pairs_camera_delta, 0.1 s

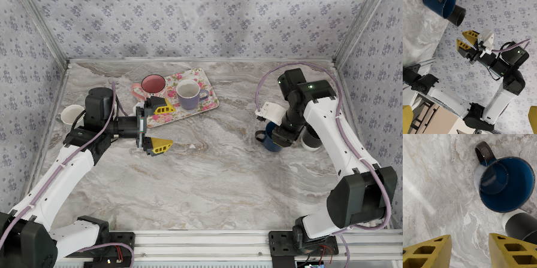R 245 4 893, -1 38 93, 52 -79 33, 31. L -82 -19 791, 96 -3 27, 12 -86 -50, 93. Camera 958, 0 -50 -87

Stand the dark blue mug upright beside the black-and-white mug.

done
